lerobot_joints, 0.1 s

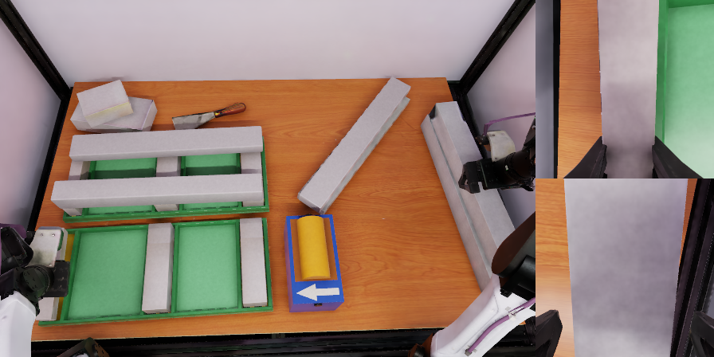R joints -29 119 101 -61 -9 -37, 399 -502 99, 24 4 -97, 13 -99 -1, 84. L joints 33 58 30 -37 -1 31, 188 433 68, 35 25 -90, 9 -97 -23, 24. Camera -6 1 870, 47 -2 -88, 0 -100 2
{"right_j1.pos": -29.2, "right_j2.pos": 119.3, "right_j3.pos": 100.6, "right_j4.pos": -60.5, "right_j5.pos": -8.7, "right_j6.pos": -36.7, "right_grip.pos": 95, "left_j1.pos": 33.4, "left_j2.pos": 57.9, "left_j3.pos": 30.2, "left_j4.pos": -37.1, "left_j5.pos": -1.3, "left_j6.pos": 31.4, "left_grip.pos": 27}

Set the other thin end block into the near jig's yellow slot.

{"right_j1.pos": -28.6, "right_j2.pos": 119.9, "right_j3.pos": 99.2, "right_j4.pos": -57.4, "right_j5.pos": -8.7, "right_j6.pos": -36.2, "right_grip.pos": 95, "left_j1.pos": 32.1, "left_j2.pos": 57.2, "left_j3.pos": 28.5, "left_j4.pos": -34.9, "left_j5.pos": -1.8, "left_j6.pos": 30.1, "left_grip.pos": 19}
